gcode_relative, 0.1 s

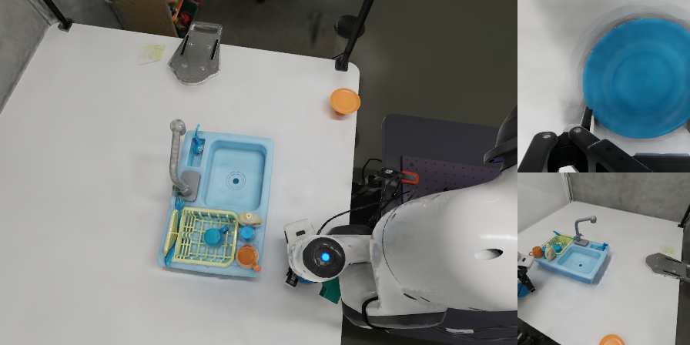R 405 148 1, 0 0 -100, 33 94 0, 87. Camera 513 174 829, 5 -31 -95, -99 -15 0

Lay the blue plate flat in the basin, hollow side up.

G91 G1 X0.2 Y1.5 Z-0.4 A0.1 B-0.1 C0.0 S82.1
